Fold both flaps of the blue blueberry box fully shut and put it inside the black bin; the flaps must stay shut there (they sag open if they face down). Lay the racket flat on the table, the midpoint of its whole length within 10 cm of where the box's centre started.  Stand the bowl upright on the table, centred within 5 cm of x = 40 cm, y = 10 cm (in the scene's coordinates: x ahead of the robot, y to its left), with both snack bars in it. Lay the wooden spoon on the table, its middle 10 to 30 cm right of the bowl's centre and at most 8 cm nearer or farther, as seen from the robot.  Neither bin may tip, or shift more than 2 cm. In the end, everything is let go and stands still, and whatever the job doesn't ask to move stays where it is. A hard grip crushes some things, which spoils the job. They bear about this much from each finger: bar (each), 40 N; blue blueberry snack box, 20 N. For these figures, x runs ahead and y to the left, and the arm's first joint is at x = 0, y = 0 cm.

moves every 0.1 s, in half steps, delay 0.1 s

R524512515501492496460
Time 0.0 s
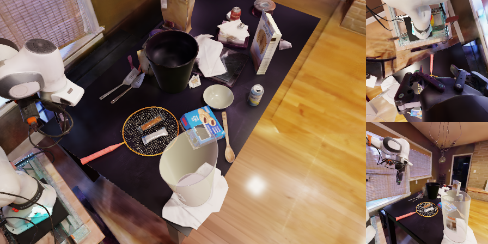C558 R389699372478597492448496585088e312628302

R548524529499486492460
R568534541500480490460
R559530535498482491468
R564530538496480491477
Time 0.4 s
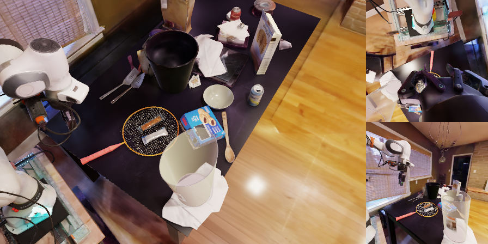C558 R395702375482598493444496583063e315626304

R572528542496476489486
R581528547496474487495
R566520539498478491500
R568520541498478491500
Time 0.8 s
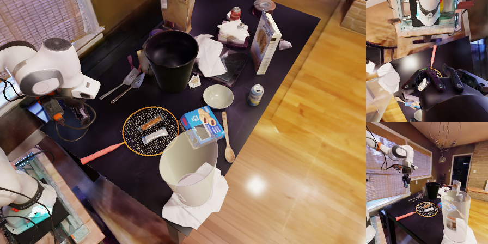C558 R404707381488599491436499577044e322622309

R573522544498476489500
R582524550496474487500
R566520541496480491500
R567522543496480491500
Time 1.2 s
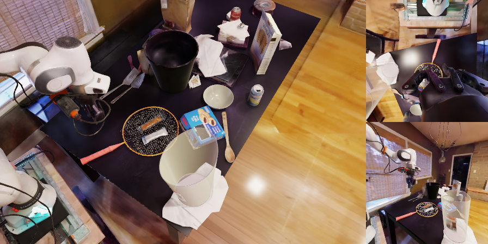C558 R413712387494599490429503570044e329619315

R575524546498478489500
R584526550498474487500
R568520541498478489500
R569522543498478489500
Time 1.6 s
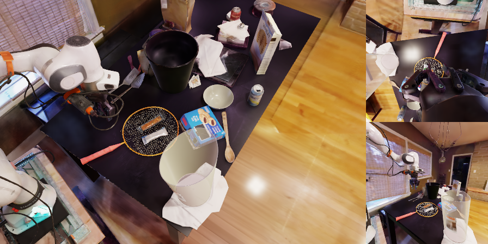C558 R421716392499599490424506564044e336618321

R573524546498476489500
R582526552498474487500
R568522541498480491500
R571524544498480491500
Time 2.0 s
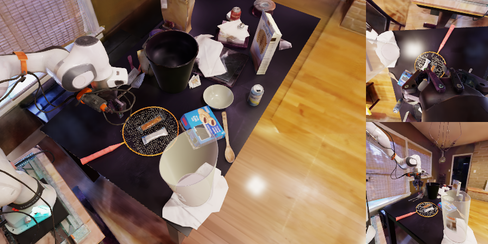C558 R432721398506599490417511555044e343617328

R577526547498478489500
R586528550498474487500
R570522541498480489500
R574524542498480489500
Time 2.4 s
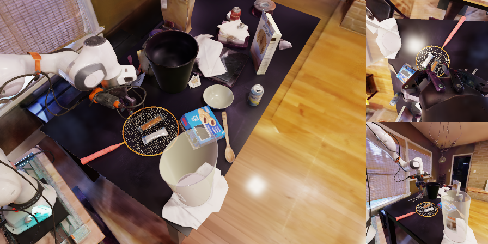C558 R441725405512599491413515547044e350618334

R580524543498478489500
R589528549498476487500
R574522538498480489500
R578526539498480489500
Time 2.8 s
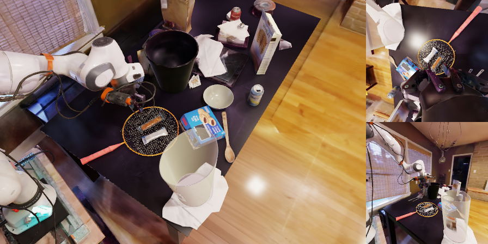C558 R449729410517598492410519539044e356619340

R582526541498478487500
R591528547498476487500
R576522538498480489500
R578526539498480489500
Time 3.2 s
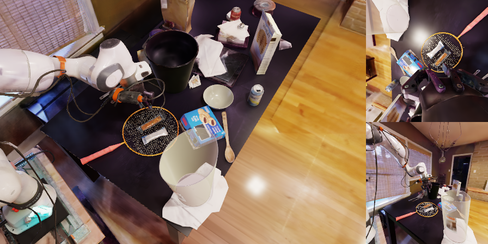C558 R459734417524597494408524530044e364622346

R584526542498478487500
R591530547499474486500
R578524539498480489500
R580526541498480489500
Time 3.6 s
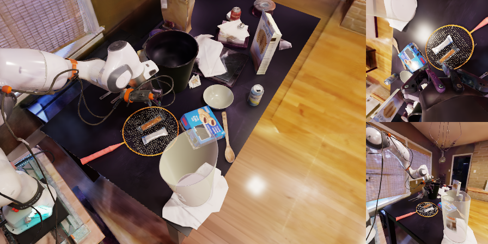C558 R468739423529596497407529520044e370626352

R585526544498478487500
R593528550499476486500
R578524539498480487500
R580526541498480487500
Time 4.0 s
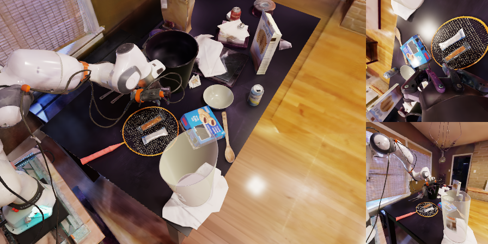C558 R478743429534594500407534511044e377631357

R585528546498478487500
R592528552499474486500
R580524541498480487500
R582526541498480487500
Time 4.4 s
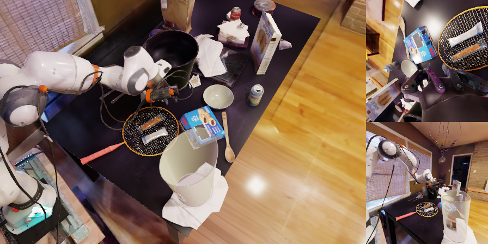C558 R487748435539592503408539502044e383637362

R585528546498478487500
R594530552499474486500
R580524543500480488500
R581526545500480488500
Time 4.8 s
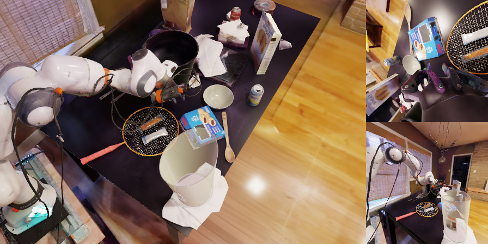C558 R496753440543590507410543493044e390644366

R584528550500478488500
R588528555501476486500
R576524549500478488500
R573524544500480488500
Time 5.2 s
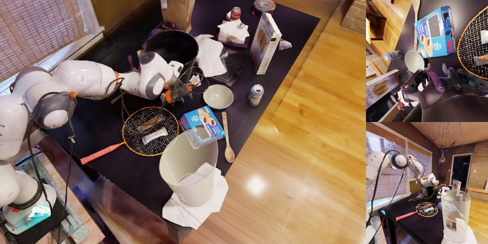C558 R506757446546588511413547485044e396653369

R566518541500482490500
R560514538502484490500
R555510534501486492500
R548508529501488492500
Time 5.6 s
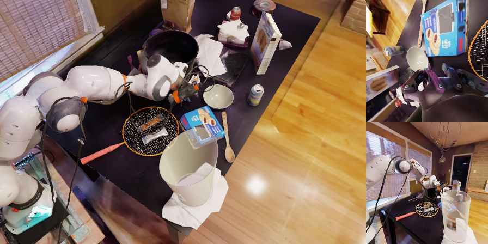C558 R513761450549586514416550478044e400661371

R542506526501490492500
R536504523501490494500
R533502520501492494500
R531502518501492494500
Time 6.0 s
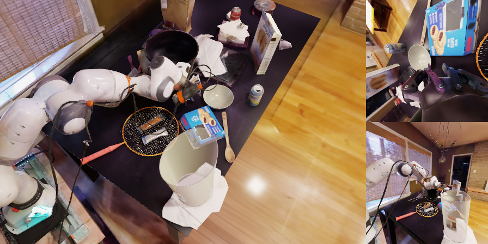C558 R517763453550585516418552475044e403666372

R531502518501492494500
R526500515501492496500
R522498512501494496500
R519496510
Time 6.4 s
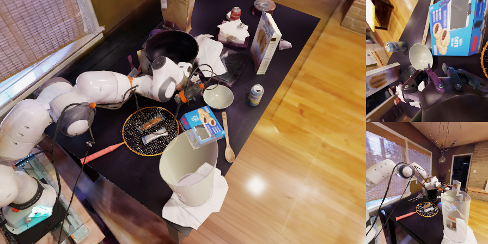C558 R519763454551585517420553474044e404669372

R515496507
R513494506
R511494504
R509496504
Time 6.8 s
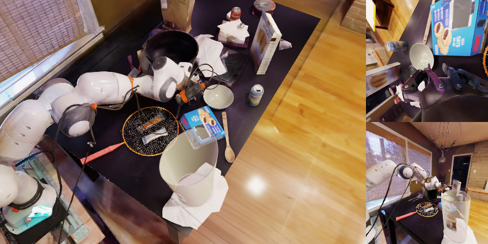C558 R520763455551584517420554473044e404670372

R508498501
hold
hold
hold
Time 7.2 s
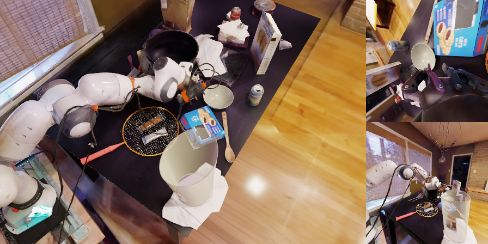C558 R521763455552584518421555472044e405671372

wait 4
R507524505
R518548513
R527566521
R532572524
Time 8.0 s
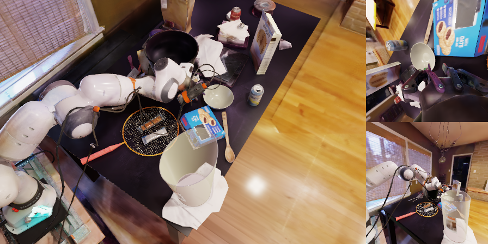C558 R522766456551584518421554472044e406674373

R530564524
R530550524
R527538521
R525528519
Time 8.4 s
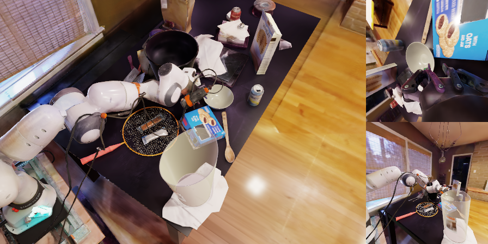C558 R525775458551584517421554472044e408684374

R517518515
R514514515
R512514514
R510516512
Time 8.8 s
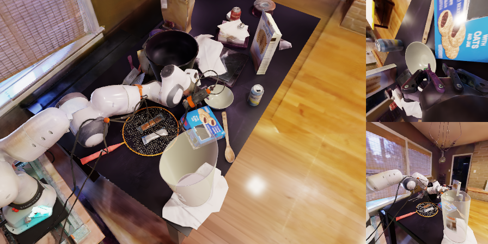C558 R528779459552584517421555471044e409693375

R510518512
R510520512
R506516513
R504510513
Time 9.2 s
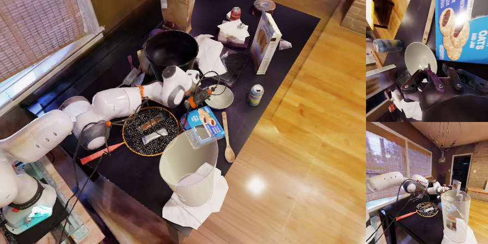C558 R530781459552584517421555472044e409698375

R500504512
R498502512504500503460
R496500509504500503460
R494502509504500503460
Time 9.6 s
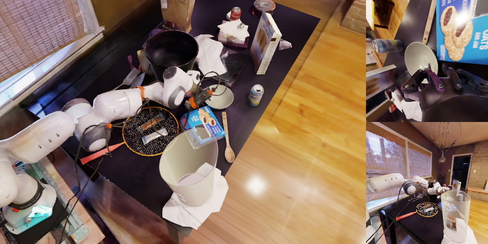C558 R531782460553583517422555472042e409702375

R495502507502500502467
R495502505500498502476
R495500505500498502485
R497500504500500500494
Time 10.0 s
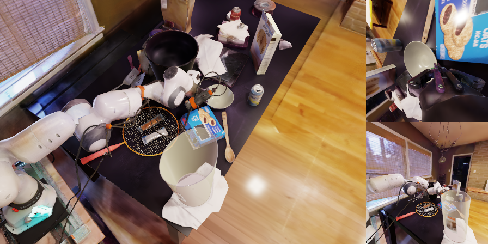C558 R530782460551584518421554472005e409702375

R501492504
R504492503
R504492503
R504492501
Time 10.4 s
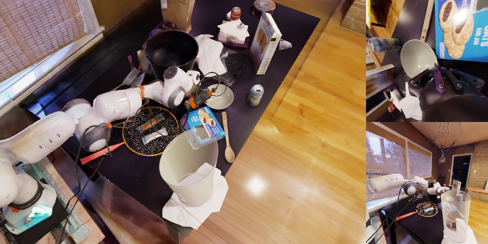C558 R529783461551584518420554472004e409703376

R504492501
R504492499
R504494499
R504496499
R502496498
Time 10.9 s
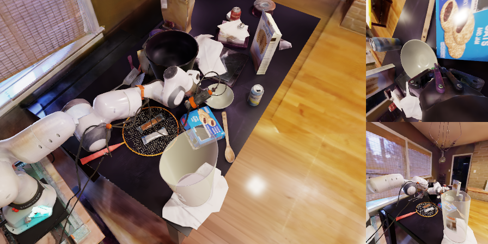C558 R530782461551584518421554472004e409703376

hold
hold
hold
hold
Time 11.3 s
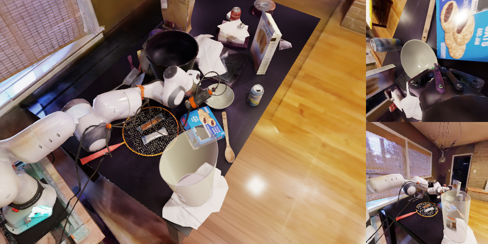C558 R530782461551584518421554472004e409703376

hold
hold
R500472498500498500496
R503444496500496500496
R499420492
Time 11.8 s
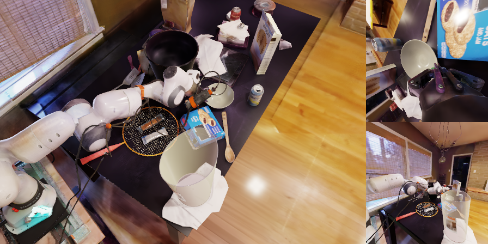C558 R530781461552583518421555473004e409701376

R494408487498494502496
R462426473497496506496
R432450463497498508496
R407472454494502509496
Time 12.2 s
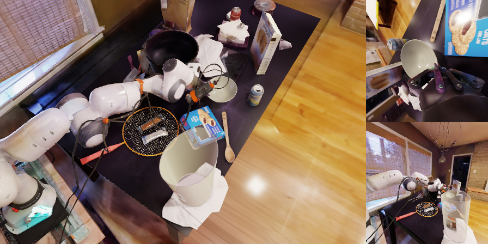C558 R532769462554582520422557473004e409693375

R388488447494506509496
R376494443492506509496
R370496442492508509496
R392494448493506507496
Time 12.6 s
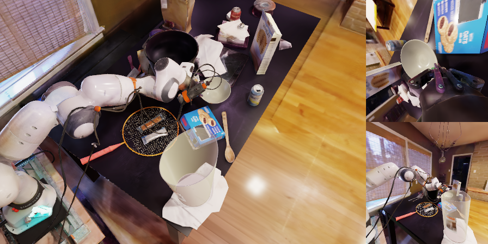C558 R523766458552583519421556476004e406676374

R392492448495506507496
R389490449495506505496
R383490448495506505496
R400490457495504505496
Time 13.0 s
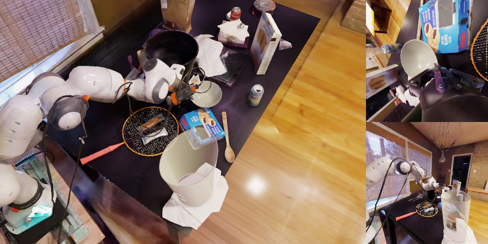C558 R509766452551585515418553479004e399661374

R396488458495504505496
R394488458497506506496
R388488455497506506496
R403490462495504503496
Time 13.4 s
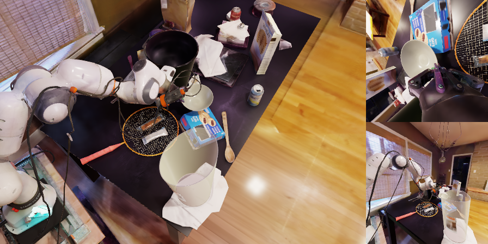C558 R499765448550586512416551483004e393653373

R399488463495506503496
R397488465495508503496
R387490463497510504496
R404490470497506504496
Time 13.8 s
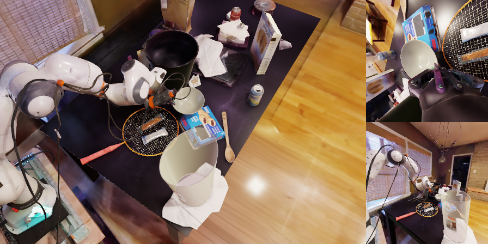C558 R485765443549587508414550488004e385646373

R402490470497510504496
R400490471498514502496
R392492470496518501496
R407492473496514501496
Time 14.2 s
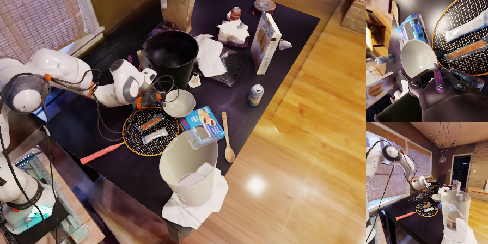C558 R473764441549587506413549496004e378640372

R403492474493516503496
R401490472493522503496
R396490471492526501496
R413490476492520501496
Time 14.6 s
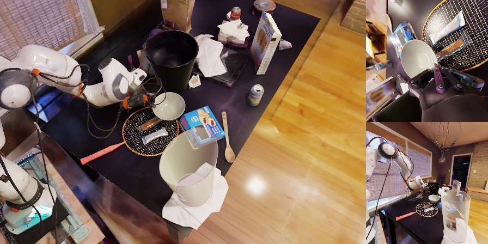C558 R461765439548588500412547506004e371636372

R411490477494520499496
R409490475494524499496
R401492474492528499496
R423490476492520499496
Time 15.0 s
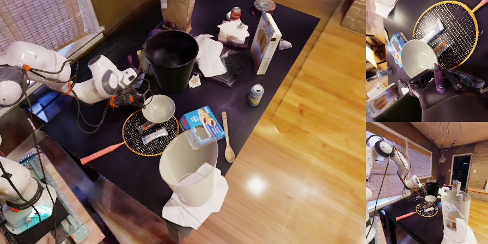C558 R448765438546588494414547519004e365634371

R418490479492522499496
R415490476494526501496
R401492476494530501496
R418492479493520503496
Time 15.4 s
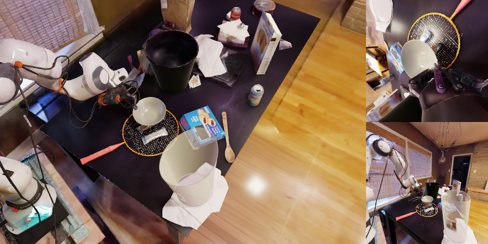C558 R439766437546588488417547529004e361632370

R412492480493522503496
R408492479493526503496
R396492477494530501496
R416492481494522501496
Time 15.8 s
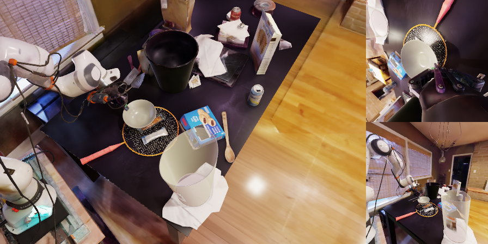C558 R426766436542589481422546542004e357631370

R412492480492522501496
R409492475491526502496
R399492473491530502496
R419490477493522503496
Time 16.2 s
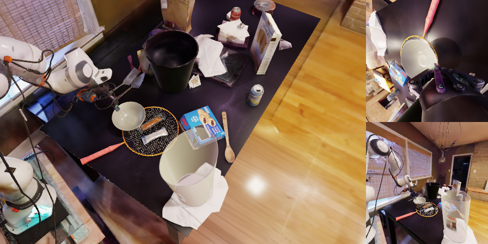C558 R416767436539589476428546552004e355630370

R417488479494522501496
R411490475494526501496
R400490471491530502496
R419490475491520502496
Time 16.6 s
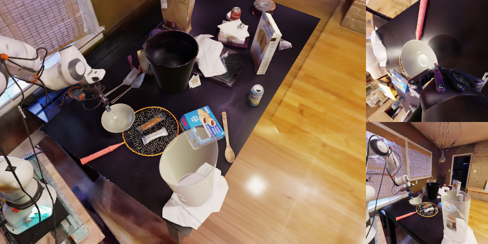C558 R403767435534589471437545564004e352630370

R417498475492520501496
R415504474492522501496
R418508473492522501496
R430524473492514501496
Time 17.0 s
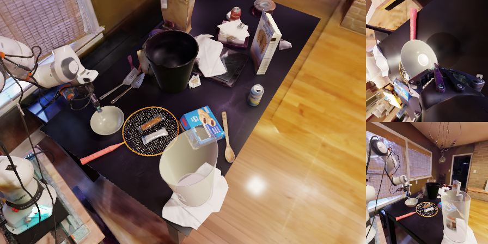C558 R394768434530590467445544571004e350629370

R448536474490506500496
R462542473489502502496
R473534479491500502496
R481534484494498501496
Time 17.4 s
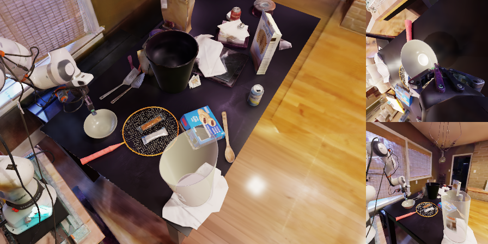C558 R386772433527589464450545574004e348630372

R482530487494498501496
R482528487494496501496
R482522487494496501496
R484522489494496501496
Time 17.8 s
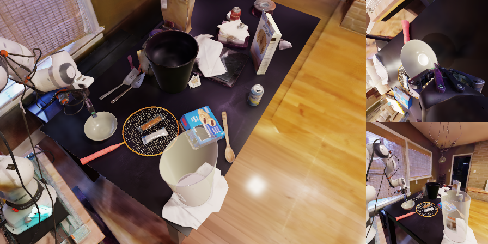C558 R385777432527589464451545574004e348632374

R486520489494496501496
R486522489494496501496
R486522489494496501496
R486518489494496501496
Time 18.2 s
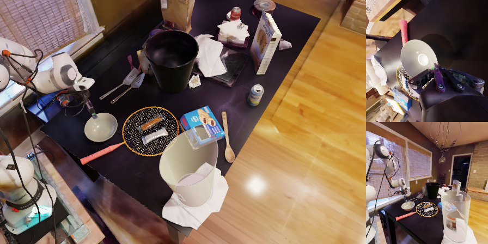C558 R385779432527589464451545575004e348633376

R488512490494496501496
R488506490494496501496
R488504490494496501528
R487502492494494501528
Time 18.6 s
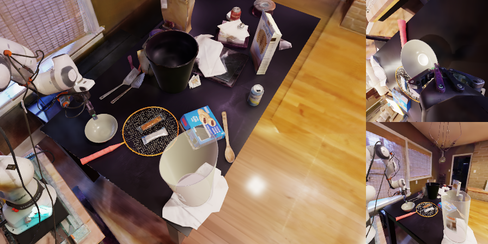C558 R384781432527589464451545575004e348634377

R490502490494496501527
R494502491494496501518
R501500492496498501509
R505500495
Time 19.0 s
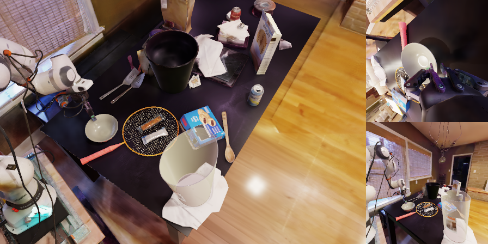C558 R382781431527589463450546573031e348634377

R507500497
R506500499
R502500500
hold
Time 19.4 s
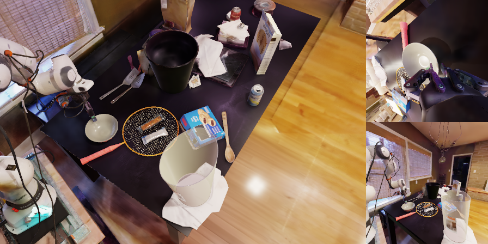C558 R383781430527589462450546573032e348634377

hold
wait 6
R491470515
R483438527
R510420532506500503523
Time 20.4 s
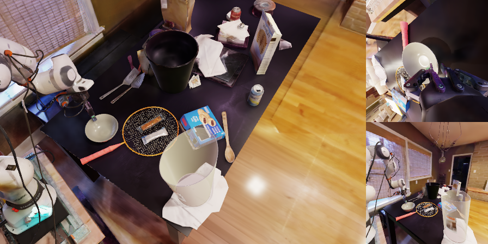C558 R383780431527588462449547572032e348634376

R539410530511500508523
R567434510514500511521
R585460493516502515512
R590486484516504515500
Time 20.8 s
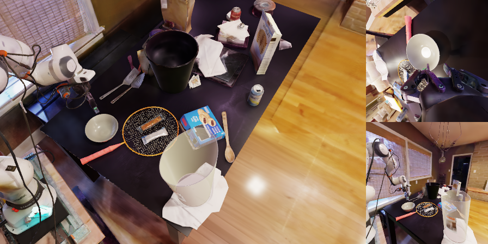C558 R390769436527590466447543573053e350631372

R559500487514504513500
R555506488514502513500
R553506489516502513500
R565506492518502513500
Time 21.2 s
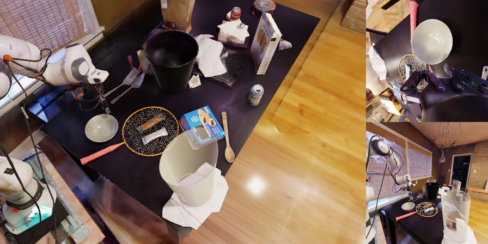C558 R403768435522593470446538575054e355630369

R552504491516502511500
R559504490516502511500
R562504493518502513500
R572506493520502514500
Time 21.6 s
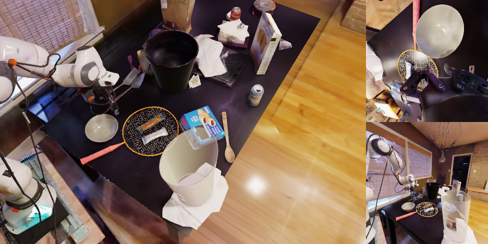C558 R413768433519595474445532577054e358630368

R558506496516502511500
R565506498517502509500
R571506503517502509500
R582508505518502511500
